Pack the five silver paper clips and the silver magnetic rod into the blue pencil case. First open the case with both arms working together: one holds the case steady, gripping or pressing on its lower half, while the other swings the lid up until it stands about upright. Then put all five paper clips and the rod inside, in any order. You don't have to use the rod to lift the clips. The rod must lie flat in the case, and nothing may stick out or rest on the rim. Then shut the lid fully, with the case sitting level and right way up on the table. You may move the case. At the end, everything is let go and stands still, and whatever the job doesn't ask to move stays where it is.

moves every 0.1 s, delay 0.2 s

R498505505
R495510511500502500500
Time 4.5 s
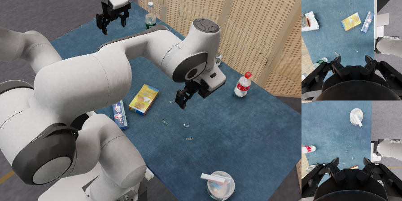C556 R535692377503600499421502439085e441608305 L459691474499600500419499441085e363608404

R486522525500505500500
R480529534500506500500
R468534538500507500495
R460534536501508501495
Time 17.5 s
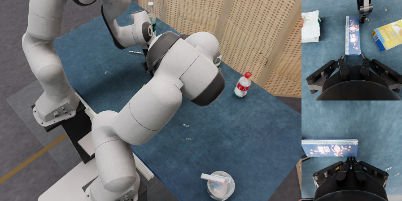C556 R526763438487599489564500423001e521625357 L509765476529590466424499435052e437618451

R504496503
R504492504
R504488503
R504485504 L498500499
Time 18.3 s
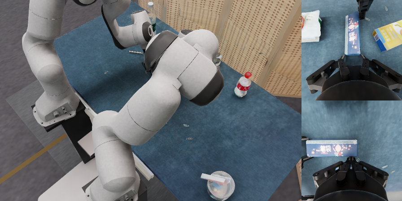C556 R528757440487599488564499423001e519623355 L509765476529590466425500434052e437618451

R514486512 L498500499
R516488513 L498500499
R515493513 L498500499
R514496514 L498500499
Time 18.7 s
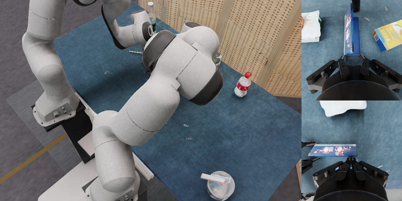C556 R533751444488599489564499423001e519623355 L509765476529590466424500435052e437618451

R512498512 L498500499
R510500509 L498500499
R505501504 L498500499
R502501502 L498500499
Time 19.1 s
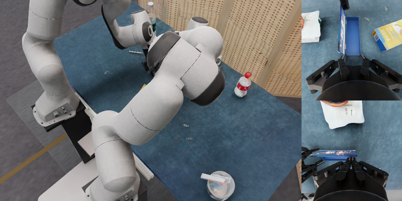C556 R538749449487599489564500423001e521626357 L509765476529590466424500435052e437618451

L498500499
L498500499
L498500499
L498500499
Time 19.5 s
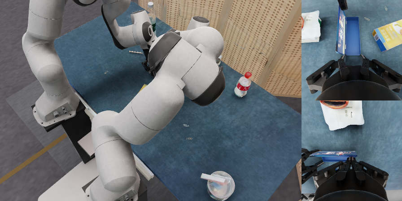C556 R539749450487599489564500423001e521626358 L509765476529590466424500435052e437618451

L498500499
L498500499
R497494498 L498500499500500500519
R495487496 L498500499500500500519
R496476478500511498514 L498499499500500501518
R500470461500521496506 L501497501500499500509
R502484441500526494513 L500489504
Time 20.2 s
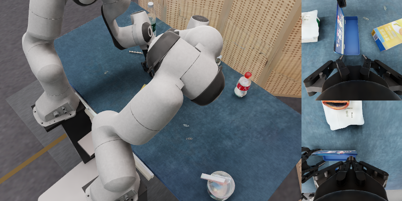C556 R538747448488599490562499421002e519623356 L508765475528590466424499435065e437618451

R500501434501528494509 L496483506
R499516433502528495513 L493463507
R502519435502528495508 L494448506
R501524441501527495508 L501445489500492506487
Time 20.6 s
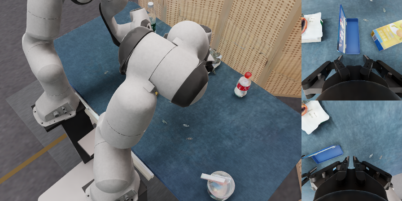C556 R540742425493600494526496404015e504610345 L508760477529590466424500435070e433615449

R499516468501515497500 L502470485500491508487
R500520469502515497500 L507478476502489510491
R502510481500512498500 L504486489501489507500
R501521474500511498500 L510488474503486509485
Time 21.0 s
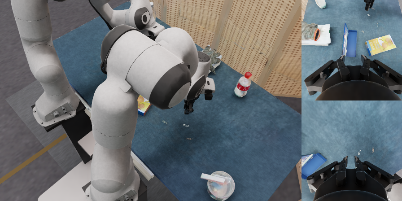C556 R540751405497600498493498400024e495605341 L509742473526592469431494427058e422607441

R499511491500507499500 L508501474502488508485
R500520486501509499500 L514507463504486510489
R501512489501508499500 L511502474502486507500
R499513492501505499500 L512508469504485508485
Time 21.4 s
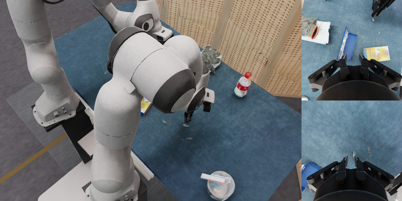C556 R541757397499600499478499402024e499606340 L512740463519595476448489416043e421605437

R500504499500503499500 L510509476502487506485
R500507499499504499500 L514514468504486508489
R500506499500504500500 L511509477503486506500
R500504499 L514517470505484508500
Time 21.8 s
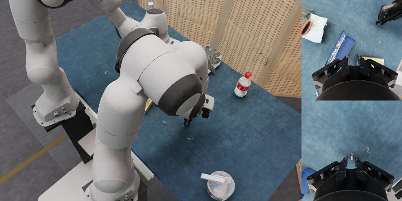C556 R541761395501600500471500404024e503608340 L517743450513598483468488406029e425607433

L509516478504487505500
R500499498 L514522472506485507500
R499499498 L510513482504486505500
R499499498 L510520480505487505500
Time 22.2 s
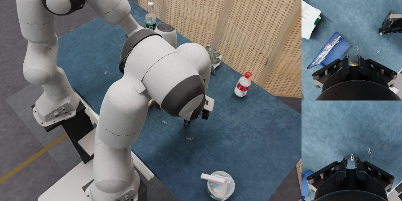C556 R541763395500600501469501405024e504609341 L521750438507599490490491401028e432610429

L509527482505483505500
L506526489505487505500
L507517493504493502500
L502503504502497500500
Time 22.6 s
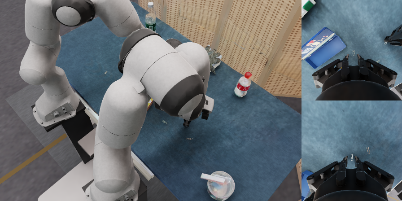C556 R541762395500600500469500405024e504609341 L524762428499600498514498401028e441616424

L499499504
hold
hold
hold
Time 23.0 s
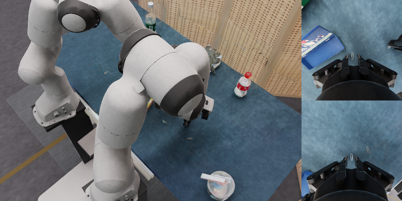C556 R541762395500600500469500405024e504609340 L525762429499600500517500401028e444618422

hold
R500503499500495500500 L500502501500499500492
R500505498500491500500 L500504502500499500492
R500506498500495500493 L501506502500500500492
R501506500500499500493 L501505501
R501504502500500500493 L502503500
R500503503 L502502500
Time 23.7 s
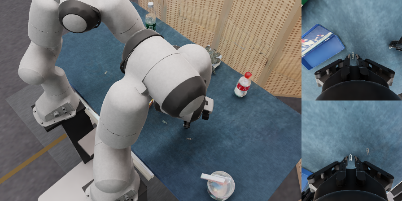C556 R541764393500600500476500403017e505609340 L525764430499600500517500401017e445619422

R501503501 L502502500
R501503500 L501503500
R501503501 L501502500
R500503502 L501502500
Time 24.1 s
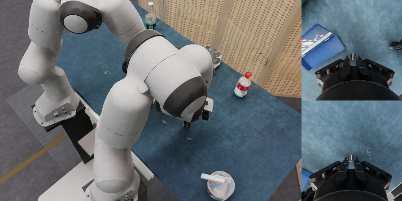C556 R541765394500600500476500403015e506610341 L525765430499600500517500401017e445619422

R500503502 L501502500
R501503501 L501502500
R501502501500500499485 L501503500499500500483
R501502501500500499485 L501503500499500500483
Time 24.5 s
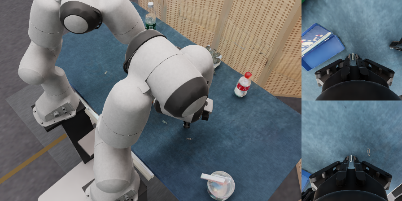C556 R540765394500600500476500403015e507610341 L525765430499600500517500401017e445619422

R500502502500500500488 L501503501500500500487
R500502501500500500494 L501502501500500500494
R500502500500500500493 L501502500500500500493
R500502500500500500493 L500502500500500500493
